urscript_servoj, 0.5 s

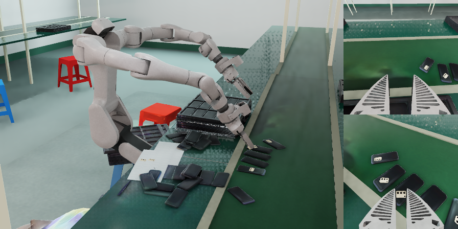R joints 2 -18 -108 -56 100 -36 -2, 743 0 49, 48 34 -81, 57 -82 0, 26. L joints -2 80 88 -110 -112 37 35, 675 336 194, 71 -4 -70, -6 -100 0, 60. Camera 953 -1671 799, -32 88 -34, 94 34 0
servoj([0.0387, -0.3196, -1.8836, -0.9738, 1.7458, -0.6340, -0.0315]) # right
rq_move(200) # right
servoj([-0.0265, 1.3957, 1.5425, -1.9252, -1.9555, 0.6468, 0.6040]) # left
rq_move(128) # left

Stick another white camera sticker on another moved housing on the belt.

servoj([0.0233, -0.2460, -1.8947, -0.8515, 1.7212, -0.6416, 0.0298]) # right
rq_move(208) # right
rq_move(127) # left
